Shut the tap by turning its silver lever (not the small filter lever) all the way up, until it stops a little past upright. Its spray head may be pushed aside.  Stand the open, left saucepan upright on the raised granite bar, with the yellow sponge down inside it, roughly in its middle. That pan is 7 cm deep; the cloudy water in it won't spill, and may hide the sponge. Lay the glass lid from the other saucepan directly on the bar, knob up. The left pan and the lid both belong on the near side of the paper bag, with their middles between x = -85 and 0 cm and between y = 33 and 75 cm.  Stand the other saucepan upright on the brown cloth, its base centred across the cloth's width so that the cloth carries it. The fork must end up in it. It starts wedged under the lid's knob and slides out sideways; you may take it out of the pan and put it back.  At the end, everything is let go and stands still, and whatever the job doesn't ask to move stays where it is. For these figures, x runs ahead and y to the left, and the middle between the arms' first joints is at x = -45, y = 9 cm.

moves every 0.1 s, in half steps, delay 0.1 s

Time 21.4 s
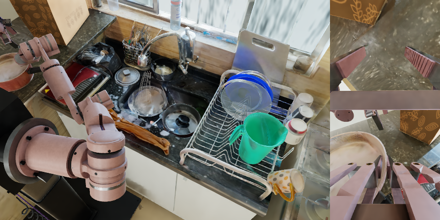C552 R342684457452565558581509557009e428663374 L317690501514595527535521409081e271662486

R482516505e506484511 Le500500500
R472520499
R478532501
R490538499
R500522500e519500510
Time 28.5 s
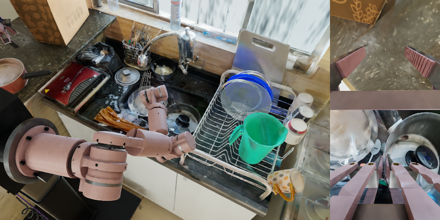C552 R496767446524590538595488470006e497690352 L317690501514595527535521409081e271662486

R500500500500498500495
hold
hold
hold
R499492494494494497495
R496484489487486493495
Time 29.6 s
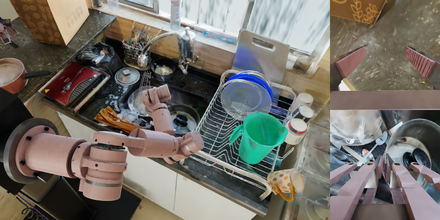C552 R493764437514592536598482507008e506685348 L317690501514595527535521409081e271662486

R504442482507474501493
R502418487509480500493
R501402490511486499493
R492388498510492501493
R487382498508498502493e519472510
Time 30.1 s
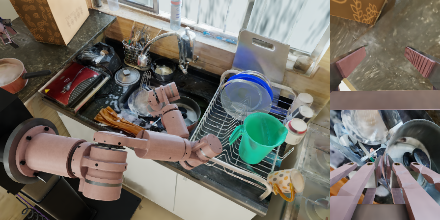C552 R492745433507590544596483521008e517679342 L317690501514595527535521409081e271662486

R463406491509500500493e501490518
R438436484507500501493
R410468470
R392486461
R380496456
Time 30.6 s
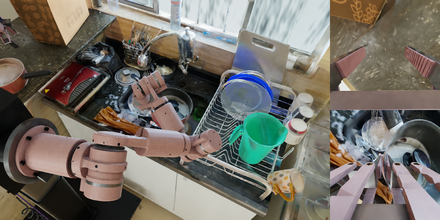C552 R474728426507588547597482518009e513678348 L317690501514595527535521409081e271662486

R379496459504498498492
R380496461e405544543
R379496459
R402502467502498504492
R426508477
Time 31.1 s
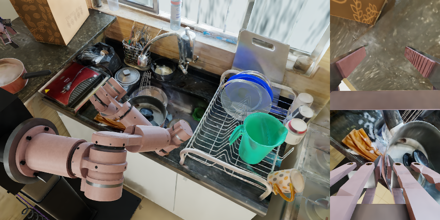C552 R445728416507587549597482518010e494687357 L317690501514595527535521409081e271662486

R463526486
R485542494
R498544496
R499540498
R502522499
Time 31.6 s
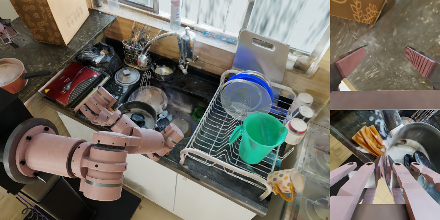C552 R439736415506586550597483519008e489692354 L317690501514595527535521409081e271662486

R502506499500502500493
R502500499500500500494
R502500499499500498494
hold
hold
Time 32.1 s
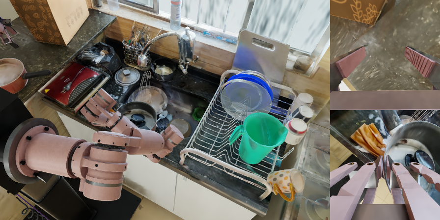C552 R439737415506586550597482519008e489692353 L317690501514595527535521409081e271662486

hold
hold
R500500500500500500518
R500498500500500500518
R500498500500500500515
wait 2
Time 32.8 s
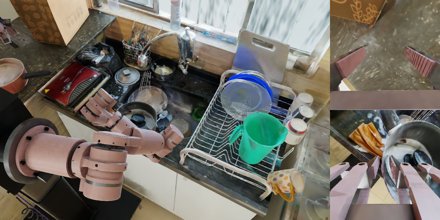C552 R440737415507586550597482518023e489692354 L317690501514595527535521409081e271662486

hold
R500480500
R500460500
R500442500
R500432500498502501500
R507452487489512506500
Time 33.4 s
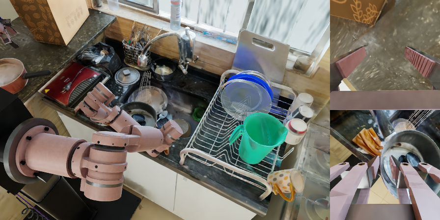C552 R441726414508587549597482518023e487689359 L317690501514595527535521409081e271662486

R512476473482522510500
R519492455471532514507
R525496445463540516507
R525496443461544517510
R525498441460546518506
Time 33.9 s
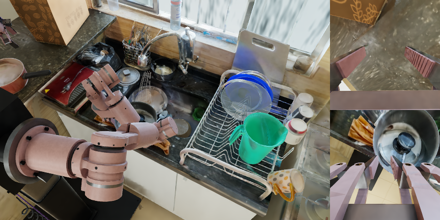C552 R446723403508597524600494494029e482687365 L317690501514595527535521409081e271662486

R525498443460544518508e517490506
R526498444461542517505e535488501
R524496457472532511506
R516498466480524509500
R508500482489512506500
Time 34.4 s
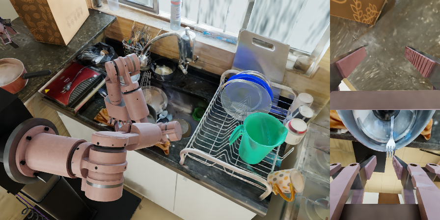C552 R452722389495599490590500457039e485685366 L317690501514595527535521409081e271662486

R505500497
hold
hold
R508502507500504500500
R516502512500508500500
R514514508500508500500
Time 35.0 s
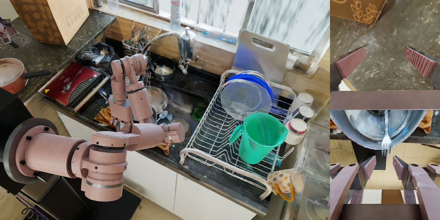C552 R454723389494599488589500454039e488685364 L317690501514595527535521409081e271662486

R506526503e536494487
R502530499e541490487
R505526497
R502516499500500500461
R500506500500500500461
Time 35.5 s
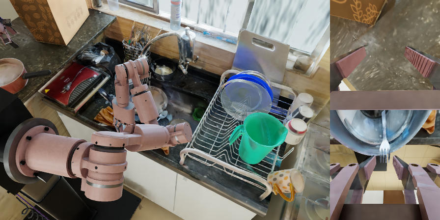C552 R455729390494599489588500452029e494684362 L317690501514595527535521409081e271662486

R500502500500500500472e520484503
R500502500500500500480e520484503
R504500500499500498480
R500500500500500500480
R500500500
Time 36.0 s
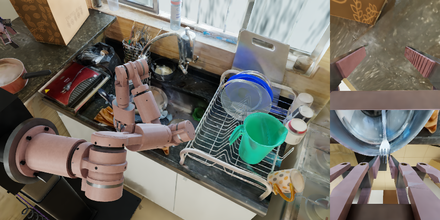C552 R455729389493599488588500453021e496683362 L317690501514595527535521409081e271662486

hold
hold
R500500500500512500490
R498500501500522500490
R496500502500526500490
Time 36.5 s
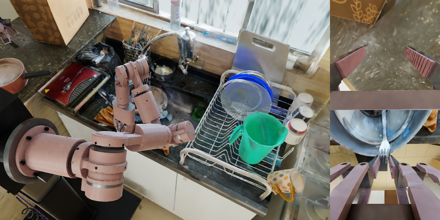C552 R455729389493599489584500446021e496683361 L317690501514595527535521409081e271662486

R496500502500528500490e515492499
R498498501501522497490e521484500
R501494497503512496490
R497482490516506487490
R496474484526502477490
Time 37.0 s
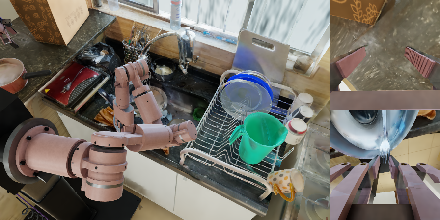C552 R454728389494600493573500432021e497682361 L317690501514595527535521409081e271662486

R498474483534498470490e488476527
R502478483536496466490e479470537
R526486477527498474490
R544494471517504486490
R574502459511510491490
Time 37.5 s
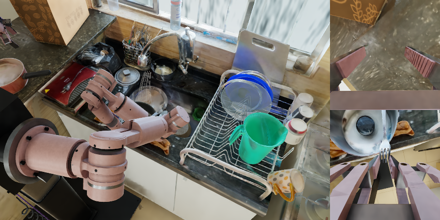C552 R459722383520596521572501430021e497678364 L317690501514595527535521409081e271662486

R596506447507512492490e592476452
R585530455503510494490e600472438
R568550470503508494490
R538584482501506497490
R515610494e533522415
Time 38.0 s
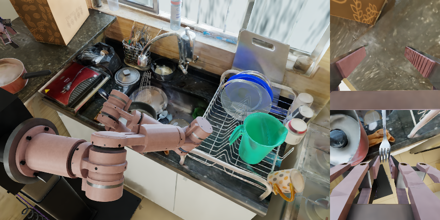C552 R477733376526594524566502425021e513678349 L317690501514595527535521409081e271662486

R508604493e516522434
R506590494
R502564495
R501542493
R500520496
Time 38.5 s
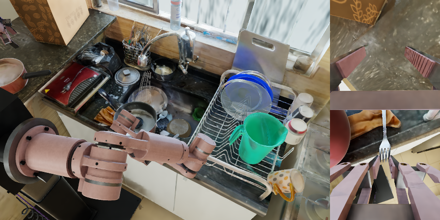C552 R478754376526594523565501424021e516682336 L317690501514595527535521409081e271662486

R501506497
hold
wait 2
R499500498500500500517
R499498498500500500517
R499498498500500500515
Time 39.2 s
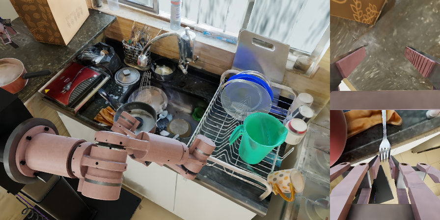C552 R478754375526594523565501424032e516683335 L317690501514595527535521409081e271662486

hold
hold
hold
R501482497
R501464493
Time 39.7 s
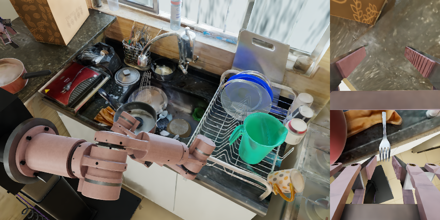C552 R477753374526594522565500424035e515682337 L317690501514595527535521409081e271662486

R498434496504498498500
R495412498504496495500
R487398521512488489507
R481390540520480482507
R471410559524472482514e436466608
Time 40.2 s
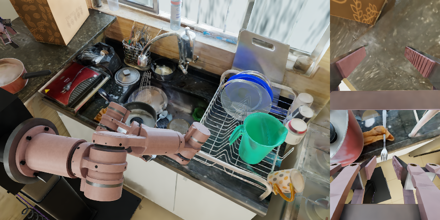C552 R477733375531590529569499428039e511680348 L317690501514595527535521409081e271662486

R465432574524468485511e452450591
R463462591522464486519
R458488606523460487514
R465502602519462489520
R470504594518466490513e528456505
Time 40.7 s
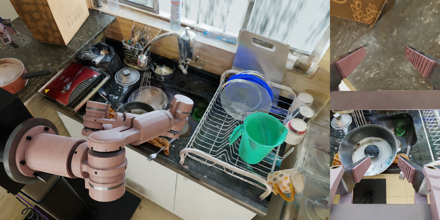C552 R465722401526576559591502458065e504670365 L317690501514595527535521409081e271662486

R480504571514476492514e517464506
R487502551510482492508
R493500524504490495505
R498500505
hold
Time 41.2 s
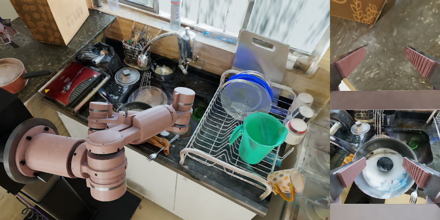C552 R462722412520570568596501471077e508664365 L317690501514595527535521409081e271662486

hold
R503516505
R506532511
R509554516
R509568520
R511566519
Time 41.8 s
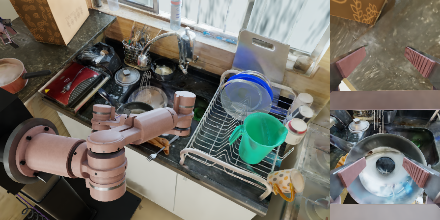C552 R463732416520570569596501471077e509667363 L317690501514595527535521409081e271662486

R511558519
R509544516
R507532512
R501518506500500500460
R500508500500500500460e501512490
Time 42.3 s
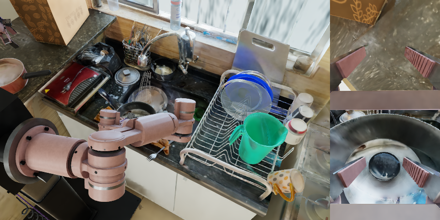C552 R465742420521570568596500471070e510670359 L317690501514595527535521409081e271662486

R500502500500500500460e502508492
R500502500498500501460
R500500500498500501460
R500500500500500500460
hold
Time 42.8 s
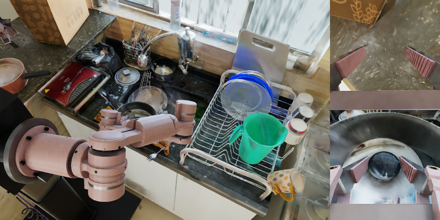C552 R464743420520570568596500471063e510671358 L317690501514595527535521409081e271662486

hold
hold
R499476498
R500454500500496500490
R498422501500492500490
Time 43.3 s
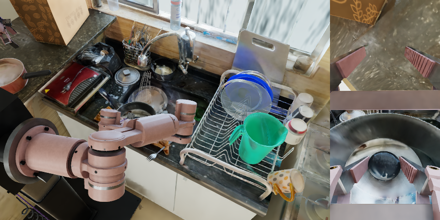C552 R464740419520571568596500472063e511669359 L317690501514595527535521409081e271662486

R501396502502492499490
R495382507503490501490e522438515
R491380509503488501490e521432513
R472400527503484501490
R447420545503480501490
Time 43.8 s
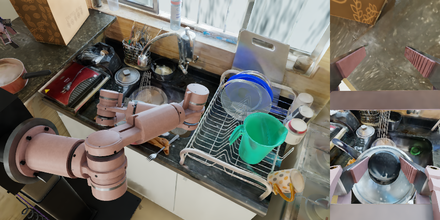C552 R461712421512571569599500483063e514654365 L317690501514595527535521409081e271662486

R425436559503478501490
R412446572504476500490
R407452572503474501490
R408454569503474501490
R409452571503474501490e456504531
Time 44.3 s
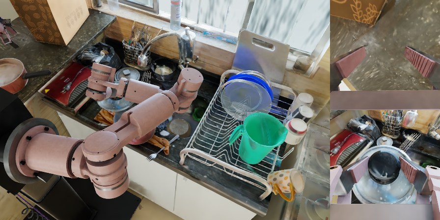C552 R439698438496570572600500506063e506645374 L317690501514595527535521409081e271662486

R406454570503474501490e453510531
R403458569501476502490
R404462566501476502490
R399466565501476502490
R398472563501478502490
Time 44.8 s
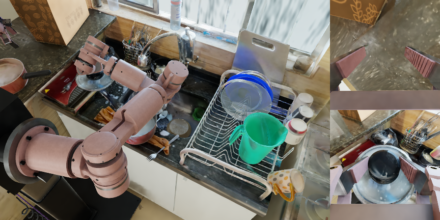C552 R413688456479569569595500530063e492645382 L317690501514595527535521409081e271662486

R391480560501480502490e414516527
R389486556501480502490e406520524
R385494552501482502490
R387502551501484502490
R385504548501482502490
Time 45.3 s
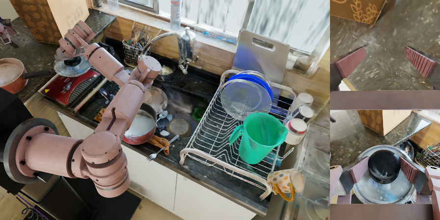C552 R388685471467568566589500545063e471646387 L317690501514595527535521409081e271662486

R385506548500484500490
R387506544500486500490
R391504539499486503490e367466478
R419518524499490503490
R442536507497494504490
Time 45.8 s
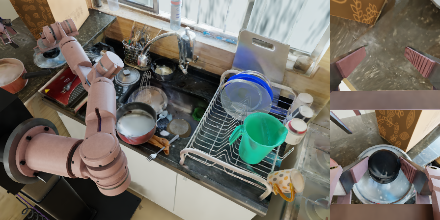C552 R358688483457567561581500558063e440640385 L317690501514595527535521409081e271662486

R468534504
R482530496
R492514498
R497502499
hold
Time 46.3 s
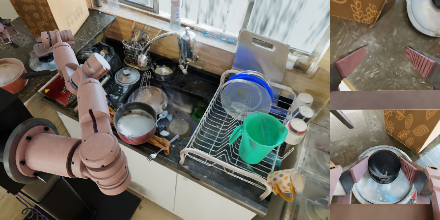C552 R354693484456567560581501559063e431638382 L317690501514595527535521409081e271662486

hold
hold
R500500500502500499517
R500498500502500499517
R500498500500500500516e494492497
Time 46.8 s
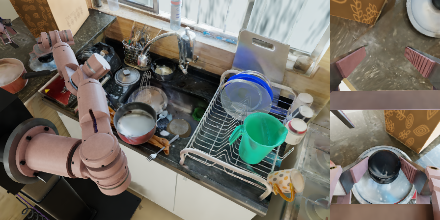C552 R353693484456567560581500559073e431638382 L317690501514595527535521409081e271662486

R500500500500500500506e492492498
hold
hold
hold
hold
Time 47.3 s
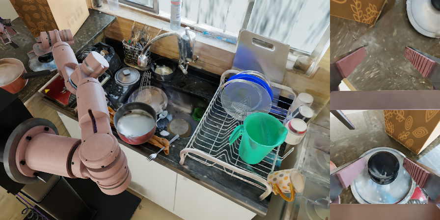C552 R354693484456567560581500559078e432637383 L317690501514595527535521409081e271662486

hold
R503480496e509494504
R507460492e521492509
R519442485499502498500
R529434477499504498500
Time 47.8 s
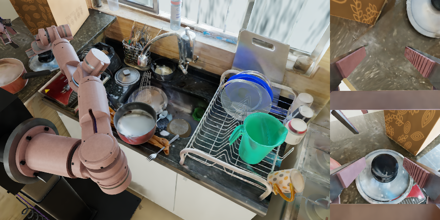C552 R355686481456567560581501558078e438637384 L317690501514595527535521409081e271662486

R554458466498510496495
R578486455495518496495
R597504444494522494488e587524514
R605508438492524493491e583526509
R604516431491526496489
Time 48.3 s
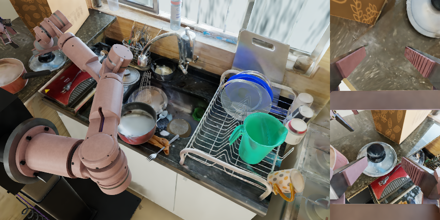C552 R376681468469572562590501543067e457637388 L317690501514595527535521409081e271662486

R602518428494526497494
R597526424492528498493
R594532421492530498500
R590536419493532499495e537532493
R588538415491532500500e532538492
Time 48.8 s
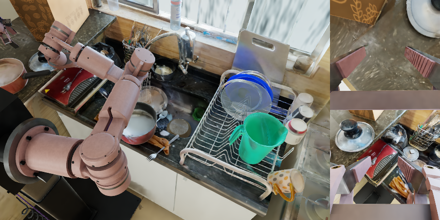C552 R402688447489577563599502515059e472641388 L317690501514595527535521409081e271662486

R585538414489532501500
R586538416491532500500
R585540414491532500495
R585540414491532500495
R585540414491532500494e516548484
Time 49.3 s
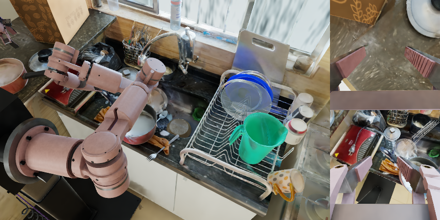C552 R425697425507582557598504482053e479650385 L317690501514595527535521409081e271662486

R584540413491532500500e517552481
R583540413489532501500
R585538414489532501500
R586538412489532501495
R584540413491532500495
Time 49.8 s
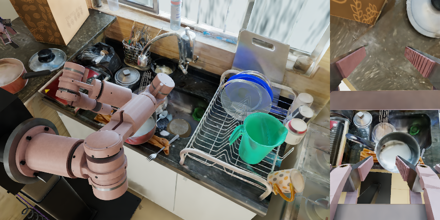C552 R446707404521586547589503455050e485660380 L317690501514595527535521409081e271662486

R583544415491530500495e552522469
R583546415492528502500e564516463
R584550420494526501500
R578558423494526501500
R566572434494522501495
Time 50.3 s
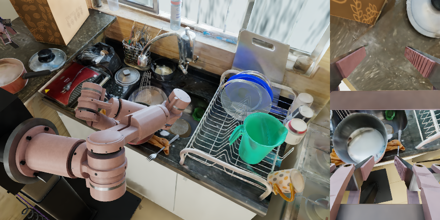C552 R469720381530589533571502430046e500669368 L317690501514595527535521409081e271662486

R556586444494518501495e580508422
R534596466496510500500e560506431
R516602487
R504582491
R503558494
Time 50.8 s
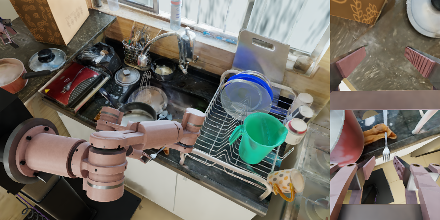C552 R476744374532590529565501424042e513674352 L317690501514595527535521409081e271662486

R501528497
R502508495
hold
hold
R505516502
R511532503
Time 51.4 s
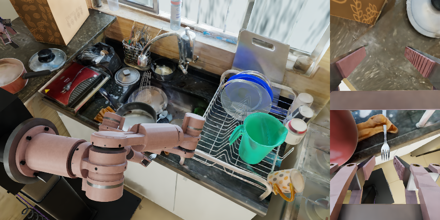C552 R476749375532590529565501424042e514676349 L317690501514595527535521409081e271662486

R510534501
R506534499
R503522496500500500460
R502508495500500500460
R499502498498500501471
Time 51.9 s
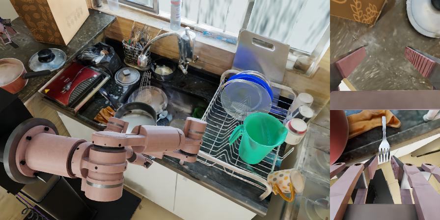C552 R478755375532590529565501424021e515677346 L317690501514595527535521409081e271662486

R500502500497500499480
R502502499499500498480
R499500498500500500480
hold
hold
